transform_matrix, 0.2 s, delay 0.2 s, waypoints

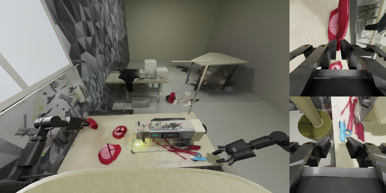R 393 -500 96, 3 57 -82, 100 -5 0, 39. L 642 503 141, 59 -17 -79, 76 -22 61, 10. Base. Camera 112 -1 844, 80 0 -61, 0 -100 0
right matrix: 0.045 0.999 0.026 0.393 0.820 -0.052 0.571 -0.500 0.571 -0.004 -0.821 0.096; gripper: 0.039
left matrix: 0.274 0.760 0.589 0.642 0.962 -0.216 -0.168 0.503 -0.001 0.613 -0.790 0.141; gripper: 0.010
base: 0.000 0.000 0.000

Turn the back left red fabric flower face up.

right matrix: 0.053 0.998 0.038 0.393 0.816 -0.065 0.575 -0.500 0.576 0.000 -0.818 0.095; gripper: 0.038
left matrix: 0.277 0.759 0.589 0.639 0.961 -0.220 -0.168 0.502 0.002 0.613 -0.790 0.144; gripper: 0.007
